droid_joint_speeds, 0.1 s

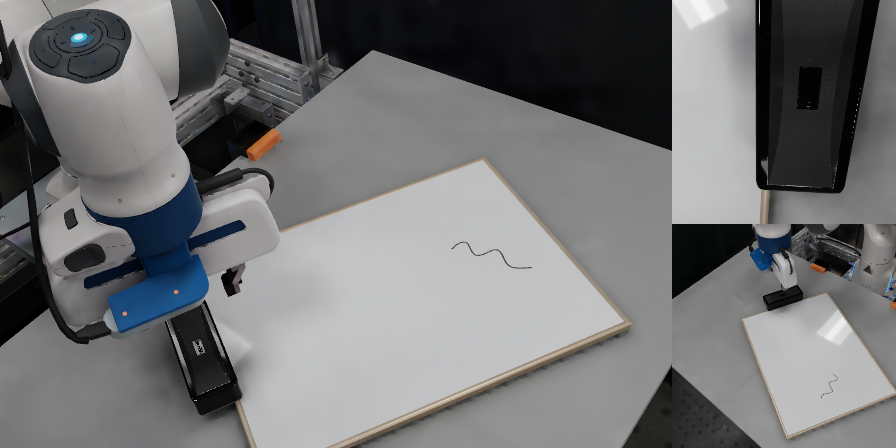R joints -15 -17 -10 -156 -5 137 54, 352 -160 129, -2 0 -100, -49 -87 1, 78. Camera 792 -398 664, -49 52 -70, 79 60 -12

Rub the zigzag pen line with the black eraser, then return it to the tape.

[-0.01, 0.00, 0.01, 0.00, 0.01, 0.00, -0.01, 0.00]
